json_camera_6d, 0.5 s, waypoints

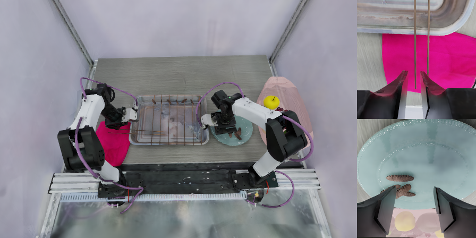R 249 38 984, 2 43 90, -15 -89 43, 60. L -289 34 942, 29 45 85, 4 88 -48, 17. Camera 941, -1 -47 -88
{"right": {"position": [0.249, 0.038, 0.984], "rotation": [-0.989, 0.139, -0.049, -0.146, -0.892, 0.428], "gripper": 0.060}, "left": {"position": [-0.289, 0.034, 0.942], "rotation": [0.956, -0.175, -0.236, 0.042, 0.876, -0.480], "gripper": 0.017}}

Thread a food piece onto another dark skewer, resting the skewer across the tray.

{"right": {"position": [0.255, 0.046, 0.974], "rotation": [-0.986, 0.158, -0.051, -0.164, -0.871, 0.464], "gripper": 0.060}, "left": {"position": [-0.289, 0.033, 0.942], "rotation": [0.956, -0.175, -0.236, 0.042, 0.877, -0.480], "gripper": 0.018}}
